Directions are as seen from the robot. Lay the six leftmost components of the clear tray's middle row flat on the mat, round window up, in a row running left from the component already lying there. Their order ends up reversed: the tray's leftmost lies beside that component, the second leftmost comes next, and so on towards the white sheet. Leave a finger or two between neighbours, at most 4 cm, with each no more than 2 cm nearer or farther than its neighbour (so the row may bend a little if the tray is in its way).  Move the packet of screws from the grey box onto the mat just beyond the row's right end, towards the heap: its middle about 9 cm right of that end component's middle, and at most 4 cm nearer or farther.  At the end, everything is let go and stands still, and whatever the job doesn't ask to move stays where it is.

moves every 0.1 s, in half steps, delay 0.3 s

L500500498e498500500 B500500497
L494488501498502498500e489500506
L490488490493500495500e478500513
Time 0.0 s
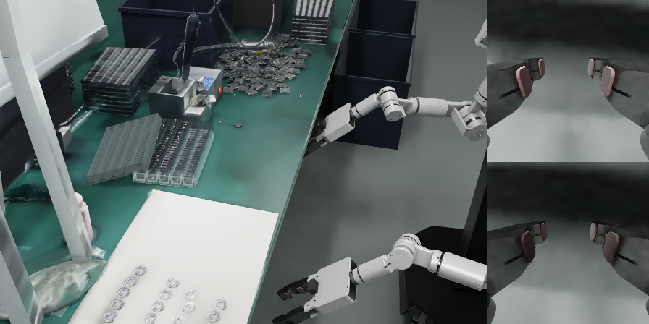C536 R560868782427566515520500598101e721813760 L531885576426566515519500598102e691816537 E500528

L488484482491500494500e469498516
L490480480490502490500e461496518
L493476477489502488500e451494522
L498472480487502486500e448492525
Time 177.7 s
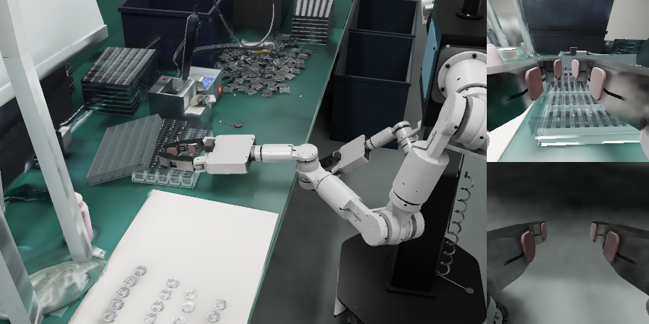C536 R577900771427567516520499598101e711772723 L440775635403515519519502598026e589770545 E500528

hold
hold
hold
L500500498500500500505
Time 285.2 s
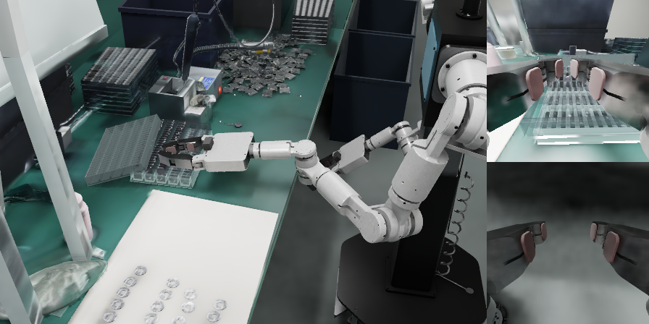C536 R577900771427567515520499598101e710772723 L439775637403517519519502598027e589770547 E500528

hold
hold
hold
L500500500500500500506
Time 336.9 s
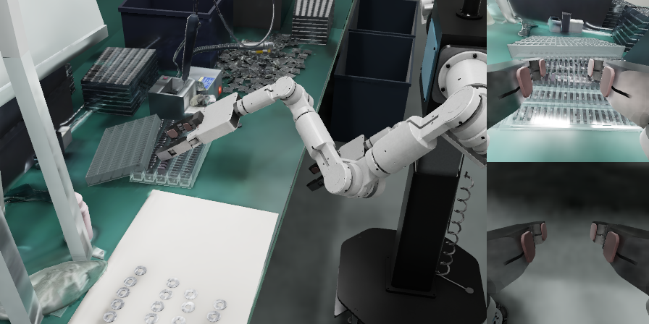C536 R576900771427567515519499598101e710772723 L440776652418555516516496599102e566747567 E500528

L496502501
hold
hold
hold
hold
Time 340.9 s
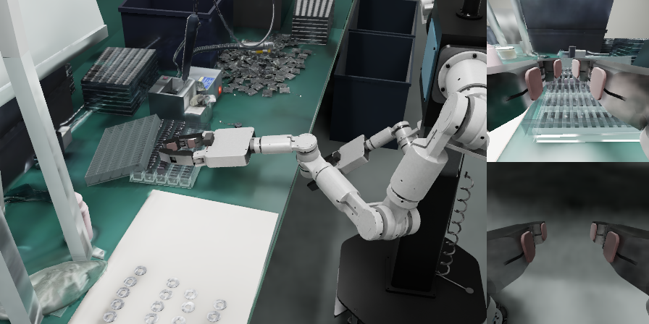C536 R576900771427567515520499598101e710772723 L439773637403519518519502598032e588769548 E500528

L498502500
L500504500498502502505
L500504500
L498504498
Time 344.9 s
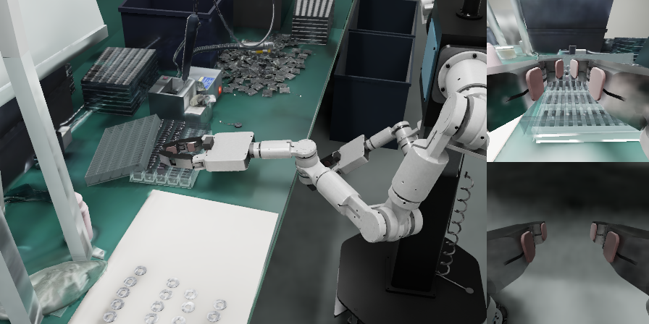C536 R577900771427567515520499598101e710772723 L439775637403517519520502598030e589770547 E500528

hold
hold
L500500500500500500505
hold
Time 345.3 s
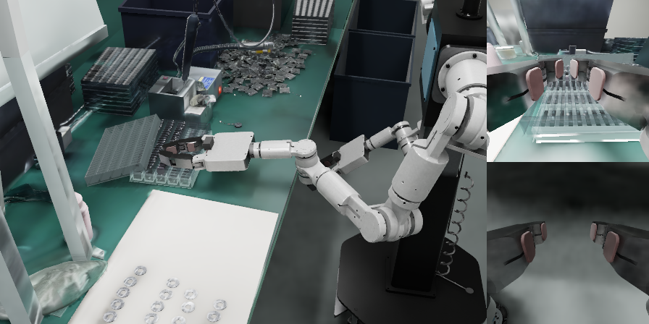C536 R577900771427567515520499598101e710772723 L439775637403517519520502598026e589770547 E500528

hold
hold
L500500500500500500505
hold
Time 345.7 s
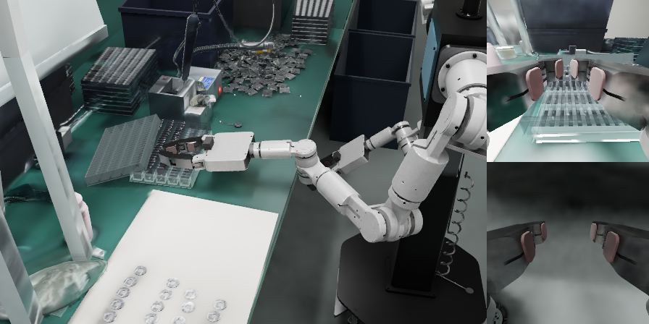C536 R577900771427567515520499598101e710772723 L439775637403517519520502598025e589770547 E500528

hold
hold
hold
L500500500500500500505
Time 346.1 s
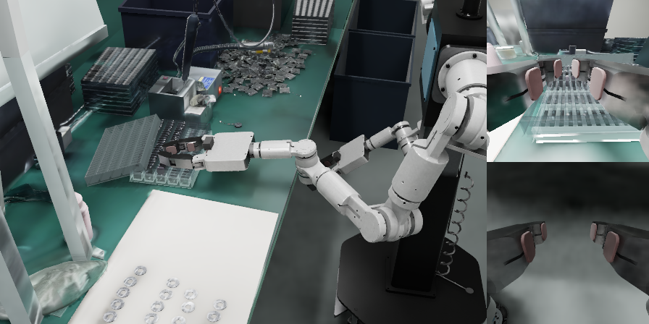C536 R577900771427567515520499598101e710772723 L439775637403517519520502598026e589770547 E500528

L500500500500500500505
hold
hold
hold
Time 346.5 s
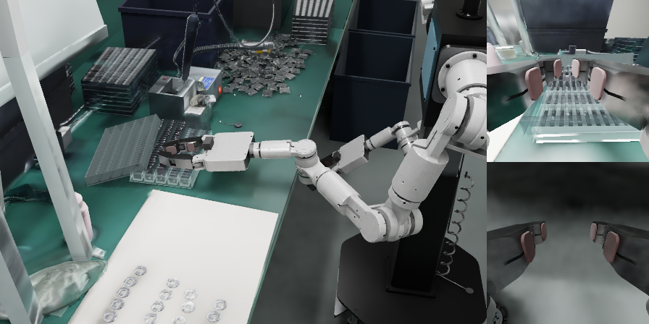C536 R577900771427567515520499598101e710772723 L439775637403517519520502598032e589770547 E500528

L500500500500500500505
L500500500500500500505
hold
hold
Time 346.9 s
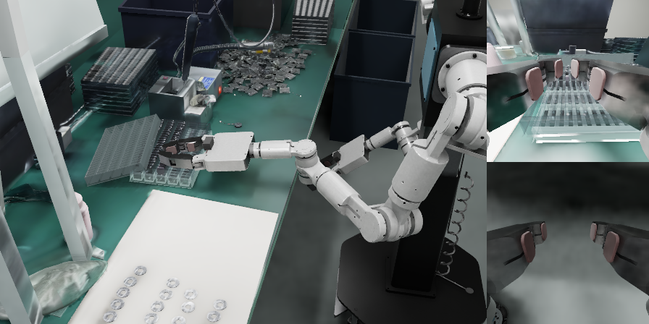C536 R577900771427567515520499598101e710772723 L439775637403517519520502598033e589770547 E500528

hold
L499490506498500490540
L497480515498498482540
L496468519501498484513
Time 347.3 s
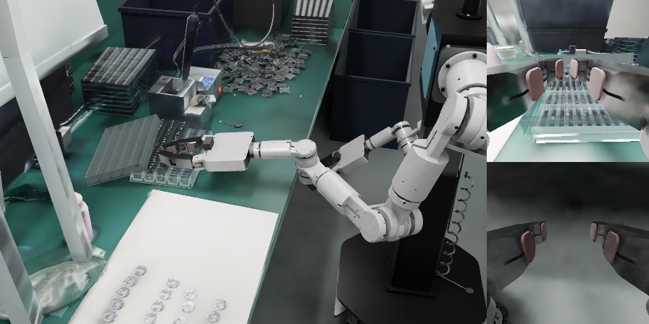C536 R577900771427567515520499598101e710772723 L439775637403517519520503598028e588769549 E500528

L497474517500500488500
L500484520502500487524
L501492526501500484523
L500494531500498482505
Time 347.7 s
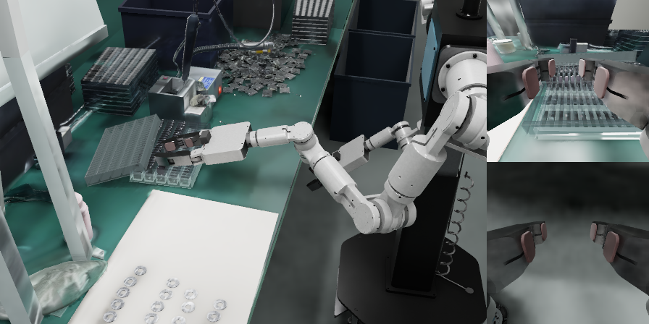C536 R576900771427567515519499598101e710772723 L438773639406530517518502598066e584766555 E500528

L498494523502498487500
L501490526502500487518e461462520
L505498526500498482520e451450522
L505494526500498482505
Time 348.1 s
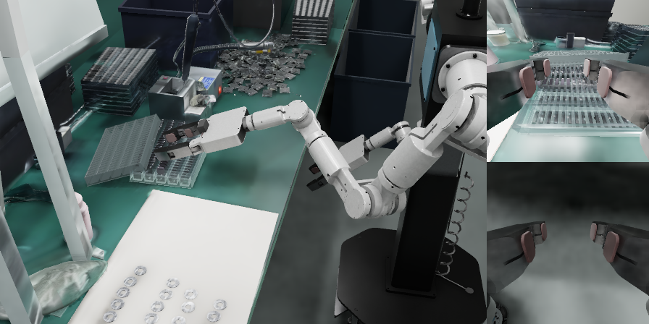C536 R576900771427567515519499598101e710772723 L439770645410540517518499598083e578760563 E500528

L502492518500500488500
L505496517500500492500
L509504513500498492500e476472503
L509504513501500494500e473472495
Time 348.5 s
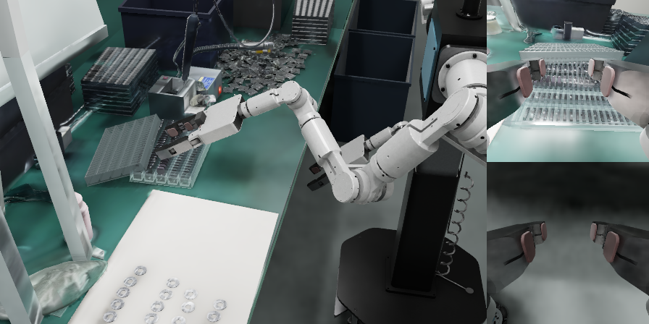C536 R577900771427567515520499598101e710772723 L440771650416552516517496599102e571751568 E500528

L504504507
L500508500
L500508498
L500506500e490492492
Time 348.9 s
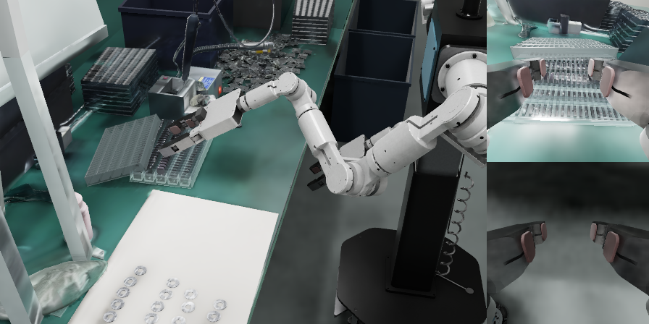C536 R577900771427567516520499598101e710772723 L442773652418555516516495599102e568748569 E500528

L500510500e490492492
L500510498
L500508500
L496506501
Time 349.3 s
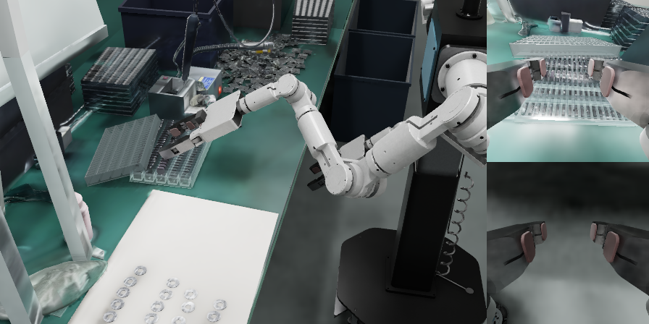C536 R577900771427567516520499598101e710772723 L442775652418555516517496599102e567748568 E500528

L494504501
L496504501
L496504501
L494504501
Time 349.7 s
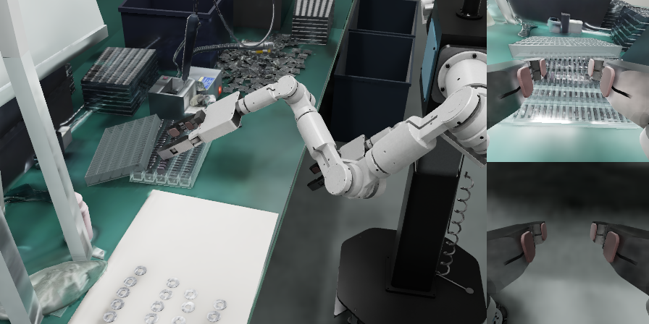C536 R577900771427567516520499598101e710772723 L441775652418555516517496599102e567748567 E500528

L494504501
L496502503
hold
hold
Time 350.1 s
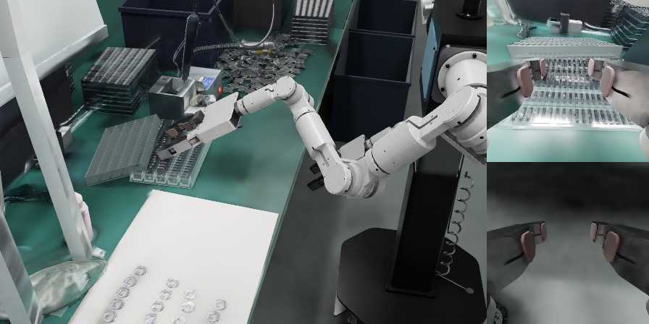C536 R577900771427567515520499598101e710772723 L439776653418554516517496598102e567747568 E500528

L502500500
L504498499
hold
hold
L500502498
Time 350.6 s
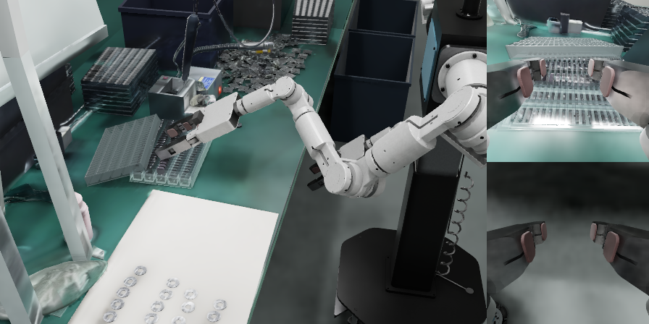C536 R577900771427567515520499598101e710772723 L439776653418555516517496599102e567747568 E500528

L498502498
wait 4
L504498499
hold
Le494492499
L498502500e494492499
L494502501
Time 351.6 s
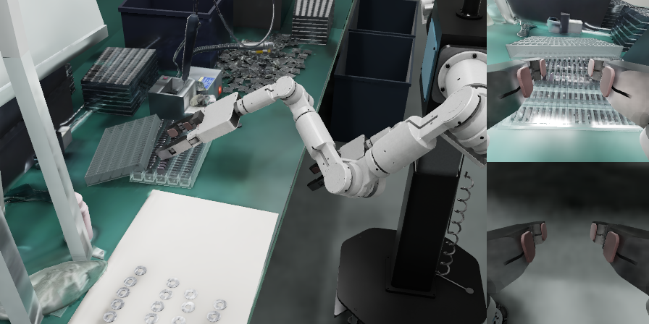C536 R577900771427567515520499598101e710772723 L440776653418555516517496599102e566747567 E500528

hold
hold
hold
hold
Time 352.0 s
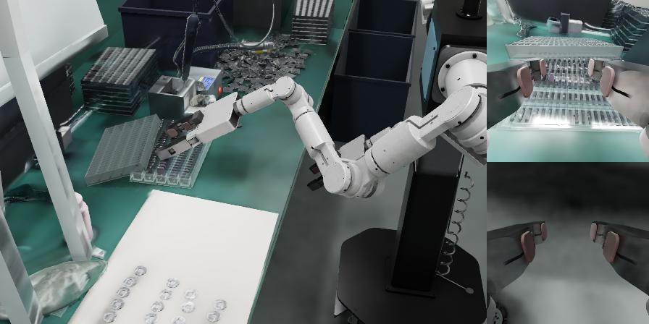C536 R577900771427567515520499598101e710772723 L439776653418555516517496599102e566747567 E500528

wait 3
L501500496
L503500493
L499494496
L494490499
L492488500
L492486500
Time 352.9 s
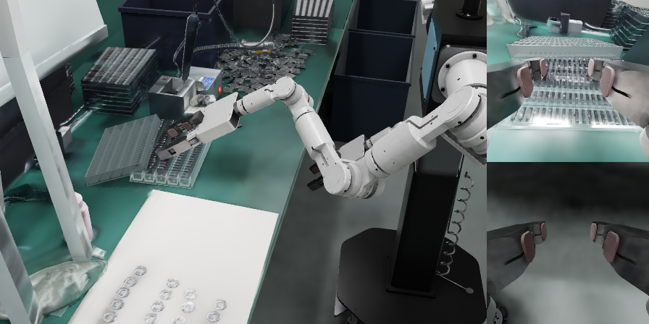C536 R577900771427567515520499598101e710772723 L440776652418555516517495598101e566747567 E500528

L500486500
L505484497
L506490499
L504494499
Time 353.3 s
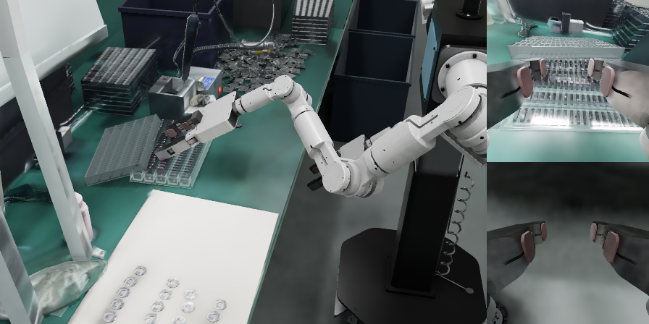C536 R577900771427567515520499598101e710772723 L439775651418556515516496599102e565746567 E500528

L504498499
L504498499
L506498499
L506498499
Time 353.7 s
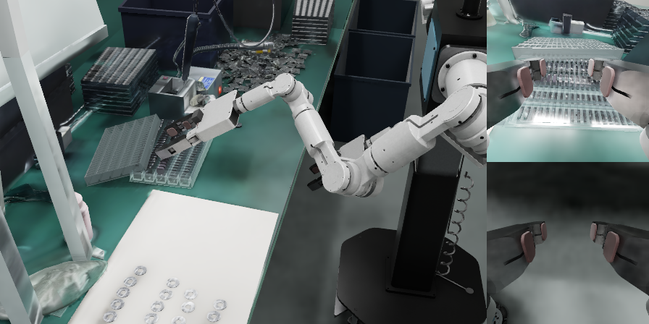C536 R577900771427567515520499598101e710772723 L440774651418555516516495599102e565746567 E500528

L504498499
L502498500
L502500500
L502502500
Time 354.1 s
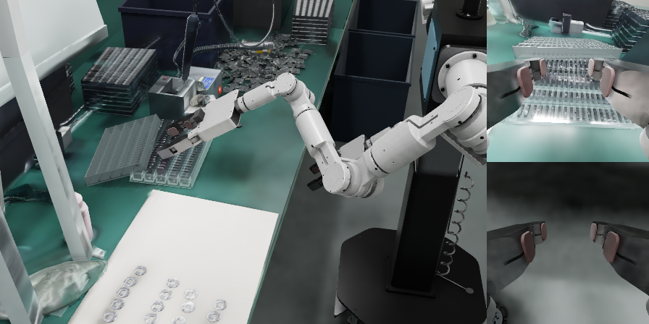C536 R577900771427567515520499598101e710772723 L441773651418556516516495599102e566746567 E500528

L502502500
hold
hold
hold
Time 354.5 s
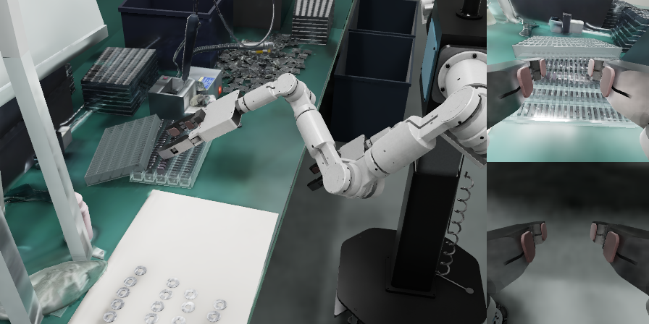C536 R577900771427567515520499598101e710772723 L441774651418556516516495599102e566747566 E500528

hold
L498502500
L498506498
L500510498
L500510500
L500508500
L500508500
L496508503
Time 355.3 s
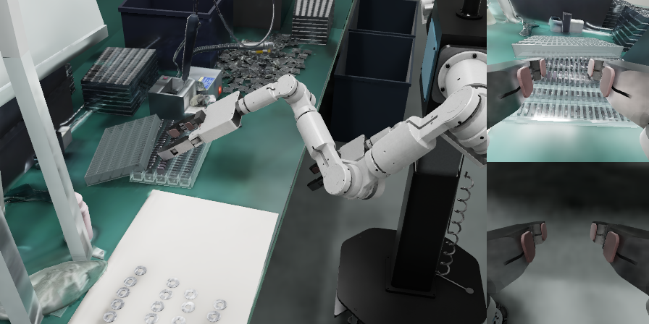C536 R577900771427567515520499598101e710772723 L441775651418555516516495599102e566747566 E500528

L495504503
L496504501
L496504501
L495502503
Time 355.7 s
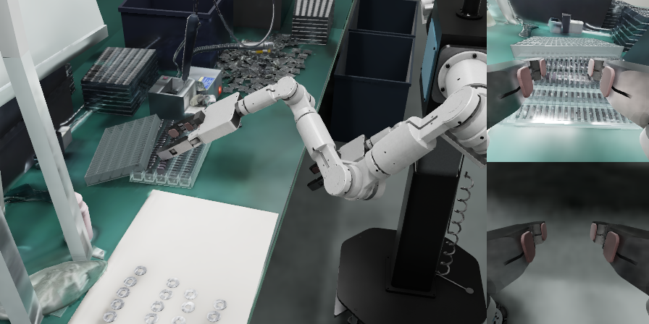C536 R577900771427567515520499598101e710772723 L440775651418554516517496599102e566747566 E500528

L495502503
L496502501
hold
hold
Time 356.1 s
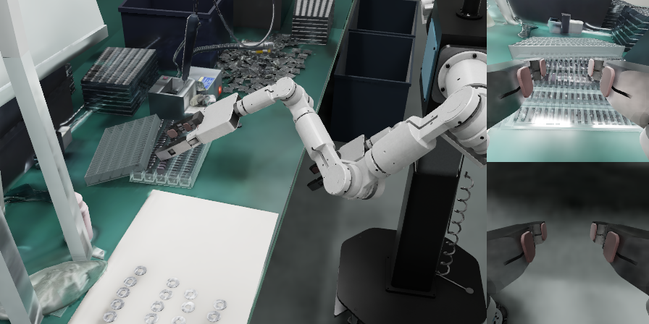C536 R577900771427567515520499598101e710772723 L439776652418554516517497599102e566747566 E500528

L502500500
L504498501
L504500501
hold
L498502500
L496504501
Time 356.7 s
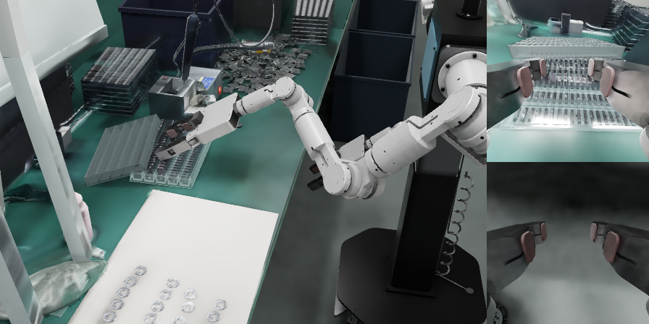C536 R577900771427567515520499598101e710772723 L439776652418555516517496599102e566747566 E500528

hold
hold
hold
L502500500
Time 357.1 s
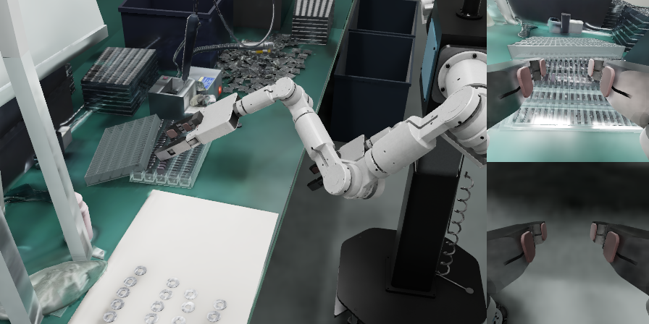C536 R577900771427567515520499598101e710772723 L439776652418554516517496599102e566747566 E500528

L504498499
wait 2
L500502500
L498502500
hold
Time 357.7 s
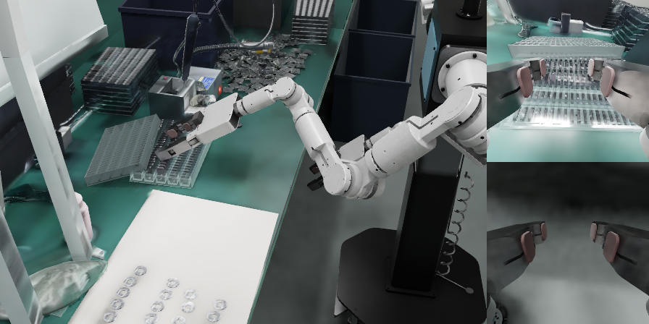C536 R577900771427567515520499598101e710772723 L439776652418555516516496599102e566746566 E500528

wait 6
L500500502
L502498502
L498494500
L494490501
L492486502
L492486502
L500486498
L505484497
L505492497
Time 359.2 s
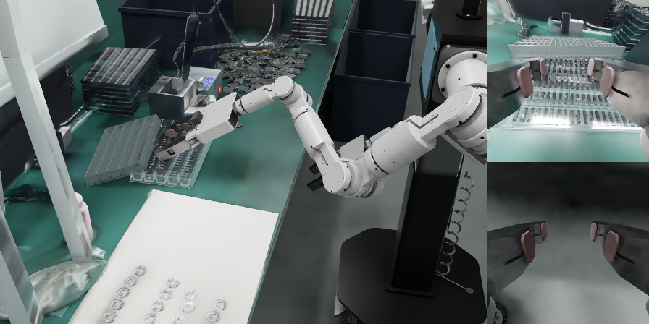C536 R576900771427567515520499598101e710772723 L439775652418555516516495599102e566746567 E500528

L504496499
L504496499
L504498499
L504498499
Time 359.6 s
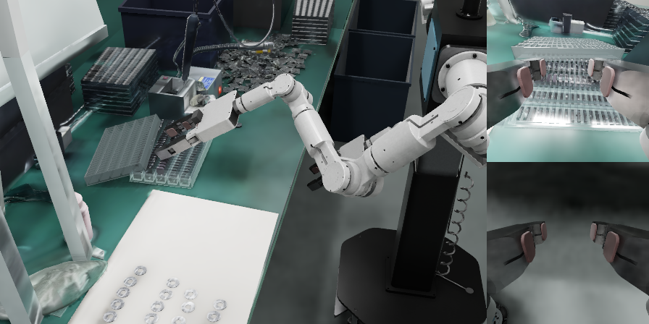C536 R576900771427567515520499598101e710772723 L439774651418556515515495599102e565745567 E500528

L506498499
L506498499
L504498501
L502500500
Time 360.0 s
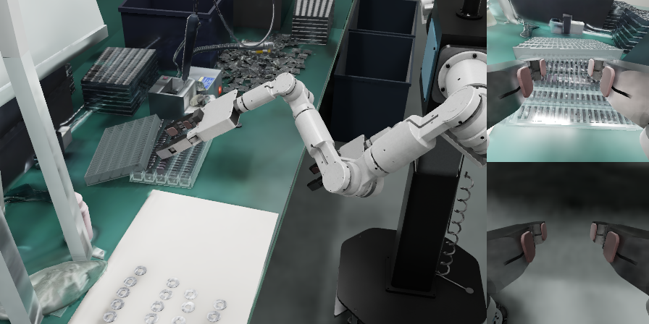C536 R576900771427567515520499598101e710772723 L441773651418556516515495599102e565746567 E500528

L502502500
L500504500
hold
hold
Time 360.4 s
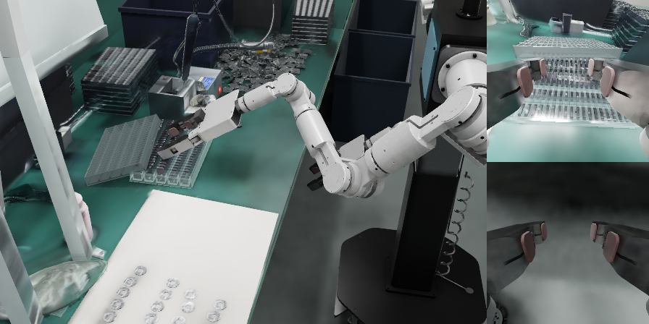C536 R576900771427567515520499598101e710772723 L441774651418556516516495599102e566746567 E500528

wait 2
L502500500
L502502500
L500508500
L500510500
L500510500
L500508500
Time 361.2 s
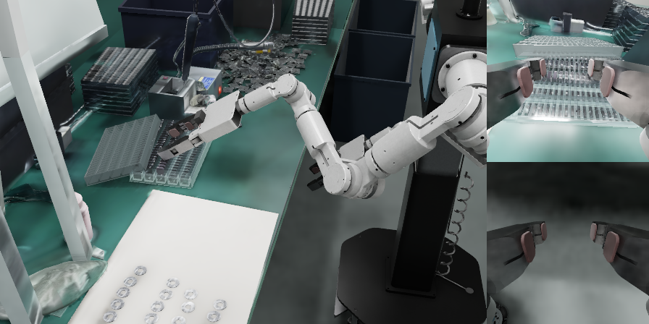C536 R576900771427567515520499598101e710772723 L441774651418555516516496599102e566747566 E500528

L498506500
L496506501
L496504501
L496504501
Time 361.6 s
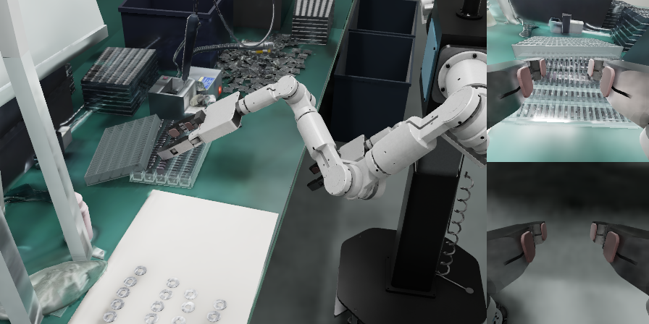C536 R576900771427567515520499598101e710772723 L441775651418555516516496599102e566747566 E500528

L494504503
L496504503
L498504498
L498502500
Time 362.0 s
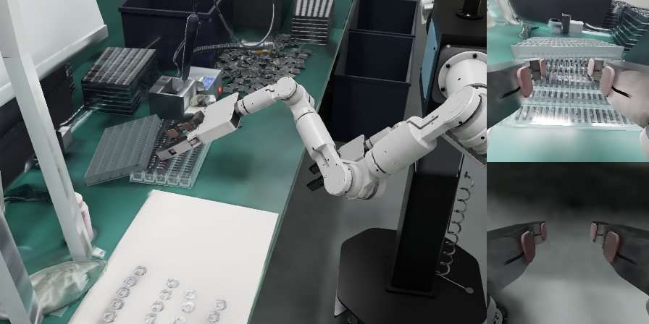C536 R576900771427567515519499598101e710772723 L439775651418554516517496599102e566747566 E500528

hold
L502500500
L506498499
L504498499
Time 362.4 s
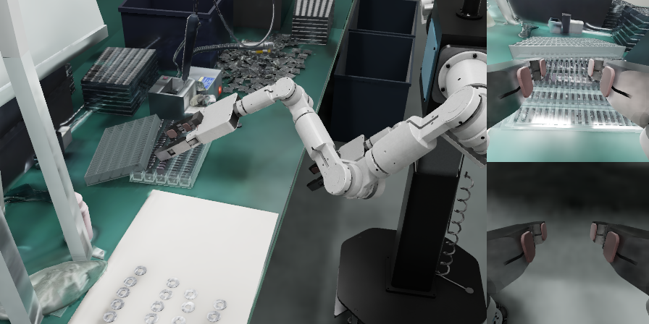C536 R576900771427567515519499598101e710772723 L439776651418554516517496599102e566747566 E500528

hold
L498502500
L496502501
hold
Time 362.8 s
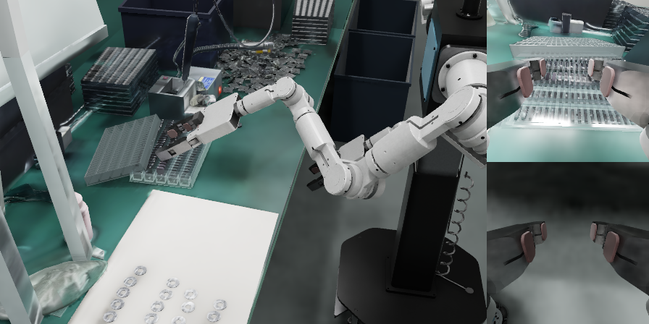C536 R576900771427567515519499598101e710772723 L439776651418555516516496599102e566747566 E500528

hold
hold
L502498500
L504498499
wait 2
L500500500
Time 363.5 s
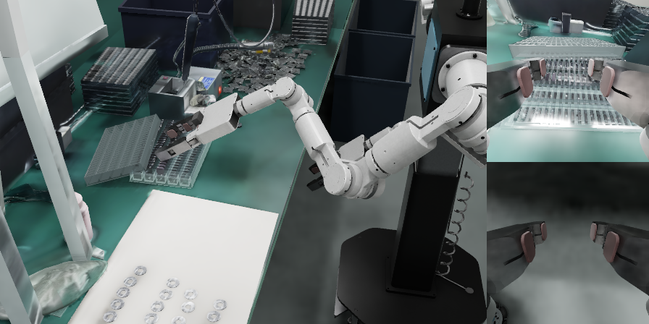C536 R576900771427567515519499598101e710772723 L439776651418555516516496599102e566747566 E500528

L498502500
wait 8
L502500500
L498496500
L494490501
L494488501
L492486502
L496486491499500504472
